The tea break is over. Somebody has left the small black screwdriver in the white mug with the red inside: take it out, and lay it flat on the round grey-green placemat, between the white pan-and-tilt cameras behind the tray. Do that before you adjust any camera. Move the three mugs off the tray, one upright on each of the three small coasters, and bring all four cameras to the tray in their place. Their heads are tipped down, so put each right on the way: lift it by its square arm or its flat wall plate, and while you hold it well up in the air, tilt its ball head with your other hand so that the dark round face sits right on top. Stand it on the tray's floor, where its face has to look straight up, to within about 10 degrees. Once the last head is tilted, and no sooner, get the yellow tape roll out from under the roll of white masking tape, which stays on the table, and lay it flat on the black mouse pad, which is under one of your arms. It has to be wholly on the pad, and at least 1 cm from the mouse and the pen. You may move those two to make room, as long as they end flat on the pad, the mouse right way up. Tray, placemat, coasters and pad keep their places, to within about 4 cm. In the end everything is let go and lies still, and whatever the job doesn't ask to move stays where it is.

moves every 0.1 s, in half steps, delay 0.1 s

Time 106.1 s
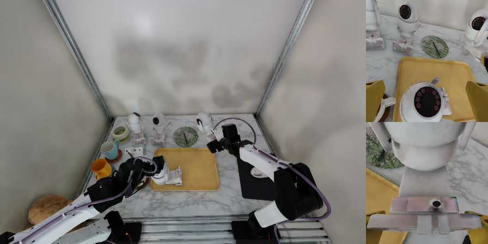C545 R543676383481571568587479546088 L460647344525542587595471487092

R463438400505454493490 L559492487527488475500
R464438397505454493490 L557490484529488473500
R467440399506454495490 L558488479527488473500
R468442395504454496490 L556486476527488471500
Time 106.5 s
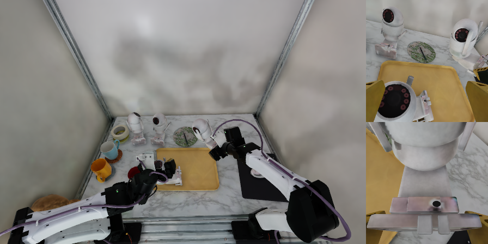C545 R542671370477575562575474560088 L473648341529530591593467482092

R468446393504454496490 L553484472527488469500
R468452393502456496490 L551486470527488471500
R468450393502456496490 L549486466527488471500
R472450394502458496490 L546484465527488473500
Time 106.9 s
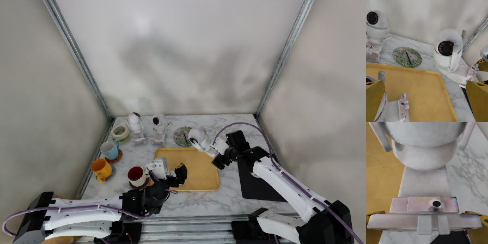C545 R540667356474579555561469573088 L485648336531516594589460478092

R475448400502460496490 L540482463525490473500
R480448426504468502490 L521482473518490478500
R481442442506474503490 L511480477514492480500
R483440452509478505490 L506484479512492483500
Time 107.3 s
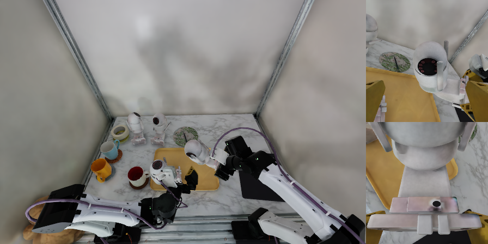C545 R539666343473584546546470583088 L494646331530502595585454475092

R481440452511478507490 L511494477513494489500
R483440454511480509490 L511500477511496493500
R486444461511484509490 L508494479509498493500
R486448467509486509490 L502490482507498491500
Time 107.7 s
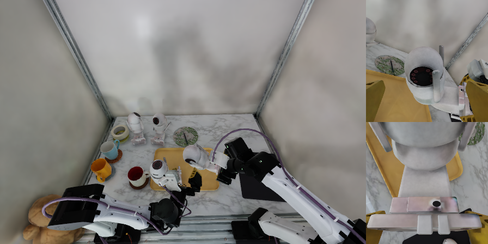C545 R538663337473586543539469587088 L498646329527495596583451475092

R485452472509486511490 L504492483505500493500
R487452471509486511490 L508496483506500495500
R487452469509486511490 L512496483506500495500
R485450472511488513490 L512496483506502497500
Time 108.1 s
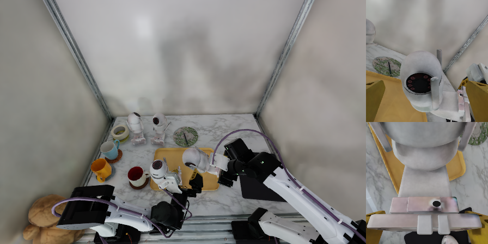C545 R538662334474588541534469589088 L498645327525492596582448474092

R485452477512490515490 L507496487
R486456483512492515490 L503496490
R487456487510494515490 L503498490
R485456490510494517490 L505502489
